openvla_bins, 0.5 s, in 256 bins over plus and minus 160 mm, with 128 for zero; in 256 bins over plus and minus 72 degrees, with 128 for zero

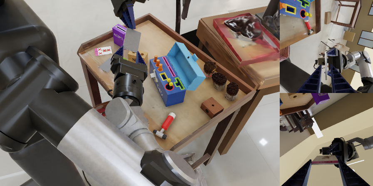R -35 -146 856, -1 -71 71, -91 -29 -30, 55. L -24 -234 883, 40 91 -9, 37 -25 -90, 20. Camera 853, 0 -62 -79

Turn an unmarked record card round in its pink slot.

128 128 128 128 128 128 36 130 133 128 128 128 129 0
